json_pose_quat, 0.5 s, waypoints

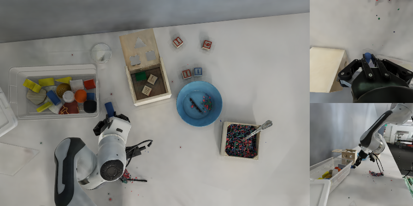R 562 29 45, 50 8 -86, -24 97 -5, 28. Camera 513 -136 1301, 7 0 -100, -9 -100 0
{"arm": {"position": [0.562, 0.029, 0.045], "rotation": [0.260, -0.125, 0.957, 0.005], "gripper": 0.028}}

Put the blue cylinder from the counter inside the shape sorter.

{"arm": {"position": [0.550, 0.010, 0.125], "rotation": [0.223, -0.169, 0.960, 0.029], "gripper": 0.000}}
